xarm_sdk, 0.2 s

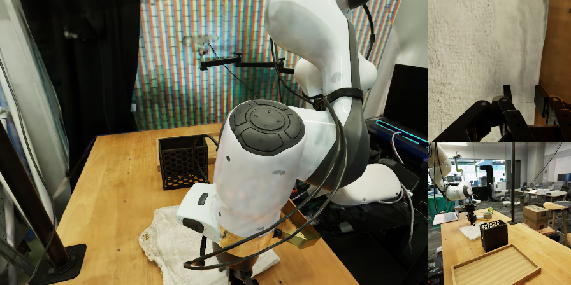R 448 445 16, 3 -16 -99, -26 95 -17, 28. Camera 516 678 434, -15 -87 -48, -99 17 0
arm.set_servo_cartesian([448.1, 445.5, 15.8, -170.4, -0.7, -164.6])
arm.set_gripper_position(283)

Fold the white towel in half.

arm.set_servo_cartesian([444.7, 445.8, 7.9, -171.4, -0.2, -164.6])
arm.set_gripper_position(0)
